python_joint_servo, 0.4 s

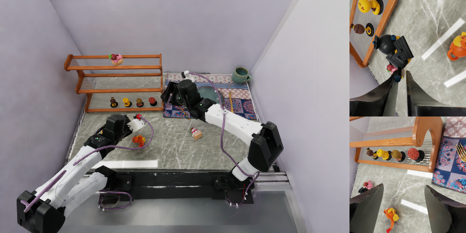R joints 42 93 73 -5 11 40, 370 17 236, 78 46 -43, 20 -83 -52, 68. L joints -25 49 33 -27 -13 42, 250 256 136, 74 -9 -67, -61 -52 -60, 14. Camera -122 8 859, 52 -2 -86, -2 -100 2
right.servo_j([0.725, 1.621, 1.269, -0.094, 0.187, 0.701])
right.gripper.move(0.068)
left.servo_j([-0.432, 0.860, 0.571, -0.478, -0.226, 0.728])
left.gripper.move(0.014)

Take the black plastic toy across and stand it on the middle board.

right.servo_j([0.743, 1.670, 1.322, -0.026, 0.108, 0.769])
left.servo_j([-0.423, 0.914, 0.496, -0.063, 0.049, 0.841])
left.gripper.move(0.000)
